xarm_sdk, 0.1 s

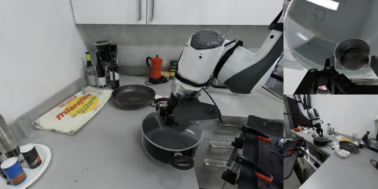R 450 90 153, 27 -26 -93, 70 71 1, 64. Camera 273 527 492, 54 -71 -45, -79 -61 1
arm.set_servo_cartesian([449.8, 90.4, 153.2, 179.6, 22.2, 135.2])
arm.set_gripper_position(617)

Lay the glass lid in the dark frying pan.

arm.set_servo_cartesian([449.8, 90.7, 153.2, 179.6, 22.2, 135.1])
arm.set_gripper_position(616)
